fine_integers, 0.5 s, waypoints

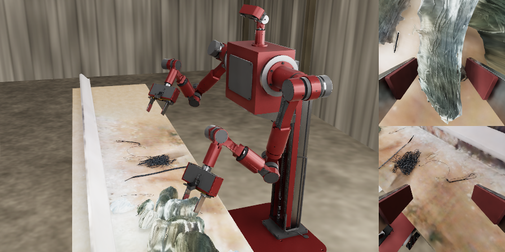R 387 -379 166, 55 38 -74, 57 -82 0, 92. L 463 367 25, 48 17 -86, 35 -94 1, 68. Camera 942 1678 855, -32 -88 -34, -94 34 0
38691,-37923,16598,-26218,-8277,-10078,9200,46283,36678,2483,-29061,-5225,-8033,6791

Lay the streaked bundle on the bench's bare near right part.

38663,-37906,16543,-26209,-8270,-10087,9081,46101,36735,4994,-29041,-5225,-7964,2652
